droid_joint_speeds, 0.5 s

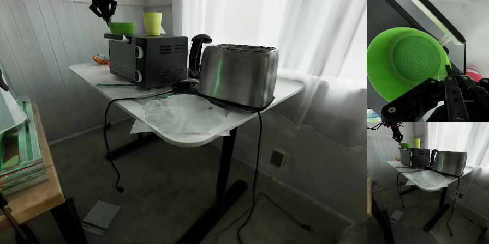R joints 20 -2 17 -125 -14 125 1, 453 292 249, 13 -13 -98, -68 71 -19, 2. Camera 117 -649 251, 56 67 -48, 77 -64 1

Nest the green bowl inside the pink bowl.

[0.16, 0.41, 0.13, 0.65, -0.13, -0.34, 0.27, 1.00]
